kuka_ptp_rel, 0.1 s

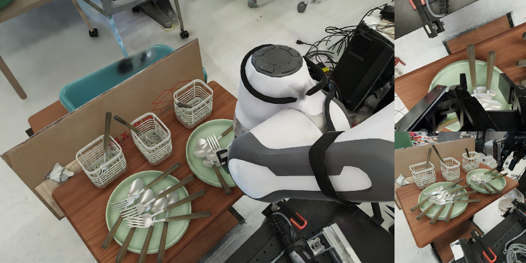R joints -3 -7 -3 -151 -4 146 18, 431 -48 158, 2 -2 -100, 36 93 -1, 46. Camera 236 252 822, 42 -35 -84, -64 -77 0

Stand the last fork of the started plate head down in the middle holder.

PTP_REL {A1 -0.01, A2 0.65, A3 -0.14, A4 -0.68, A5 -0.09, A6 1.81, A7 -0.44}
GRIP(45.1)
